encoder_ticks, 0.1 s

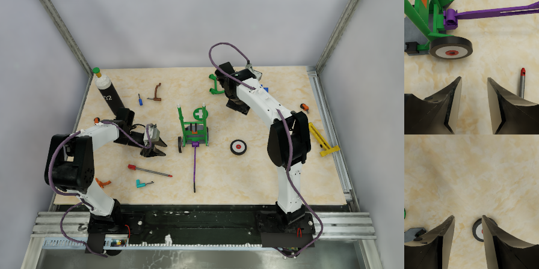R joints 28 116 106 -65 31 54, 415 -169 133, 41 -35 -84, -55 -83 8, 37. L joints -6 96 51 -36 63 83, 272 142 66, -2 -89 -45, -100 4 -2, 35. Camera -158 -46 946, 49 4 -87, 1 -100 -4
2364,3371,3251,1314,2401,2665,37,1983,3138,2624,1635,2767,2990,35

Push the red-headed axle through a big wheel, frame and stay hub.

2364,3371,3251,1314,2401,2665,37,2001,3053,2641,1409,2650,3145,30
